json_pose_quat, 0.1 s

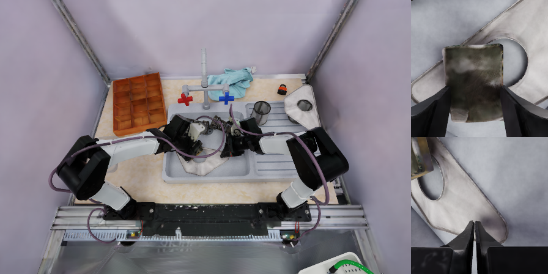R 243 -76 29, 21 70 -69, 35 -71 -61, 4. L 253 72 49, 33 -44 -84, -77 -64 3, 57. Camera -128 -28 855, 49 3 -87, 1 -100 -3
{"right": {"position": [0.243, -0.076, 0.029], "rotation": [0.360, -0.909, -0.126, -0.166], "gripper": 0.004}, "left": {"position": [0.253, 0.072, 0.049], "rotation": [0.136, 0.870, -0.402, 0.252], "gripper": 0.057}}

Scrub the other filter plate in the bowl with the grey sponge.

{"right": {"position": [0.230, -0.092, 0.008], "rotation": [0.333, -0.924, -0.122, -0.145], "gripper": 0.006}, "left": {"position": [0.259, 0.071, 0.043], "rotation": [0.125, 0.870, -0.397, 0.264], "gripper": 0.046}}
